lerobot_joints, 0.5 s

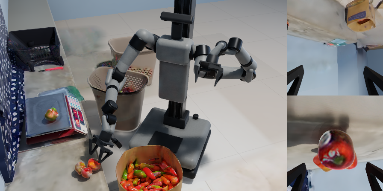R joints -31 20 -27 -82 -96 -23 -60, 698 -166 529, 62 -20 -76, 49 85 17, 88. L joints 34 71 113 -142 25 -69 -90, 321 244 835, 77 -1 -64, 3 100 1, 89. Torso joints 280. Base. Camera 1561 450 1594, -76 -32 -56, -39 92 0
{"right_j1.pos": -31.2, "right_j2.pos": 19.7, "right_j3.pos": -26.6, "right_j4.pos": -81.5, "right_j5.pos": -96.4, "right_j6.pos": -23.3, "right_j7.pos": -60.3, "right_grip.pos": 98, "left_j1.pos": 33.5, "left_j2.pos": 71.3, "left_j3.pos": 113.0, "left_j4.pos": -142.3, "left_j5.pos": 24.6, "left_j6.pos": -68.9, "left_j7.pos": -90.4, "left_grip.pos": 99, "t1.pos": 280.0, "forward.pos": 0.0, "left.pos": 0.0, "turn_left.pos": 0.0}

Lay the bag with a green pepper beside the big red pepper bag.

{"right_j1.pos": -28.0, "right_j2.pos": 38.0, "right_j3.pos": -21.5, "right_j4.pos": -105.2, "right_j5.pos": -76.7, "right_j6.pos": -26.1, "right_j7.pos": -72.3, "right_grip.pos": 100, "left_j1.pos": 33.5, "left_j2.pos": 71.3, "left_j3.pos": 113.0, "left_j4.pos": -142.3, "left_j5.pos": 24.6, "left_j6.pos": -68.9, "left_j7.pos": -90.4, "left_grip.pos": 99, "t1.pos": 280.0, "forward.pos": 0.0, "left.pos": 0.0, "turn_left.pos": 0.1}
